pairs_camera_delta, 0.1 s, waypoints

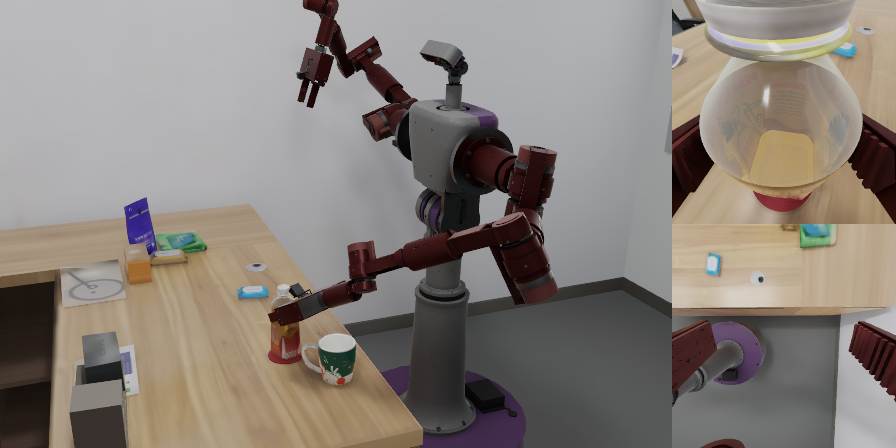R -95 -393 2261, -28 93 24, -33 -33 89, 92. L -125 213 1716, -63 27 73, 69 -24 68, 63. Camera 906, 0 -94 -34

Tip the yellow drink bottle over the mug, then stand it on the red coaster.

R: position x=+0 y=+0 z=+0 rotation rx=-0.1 ry=+0.0 rz=+0.0 | L: position x=+2 y=+3 z=+1 rotation rx=+0.0 ry=+0.6 rz=+0.2 grip=-9
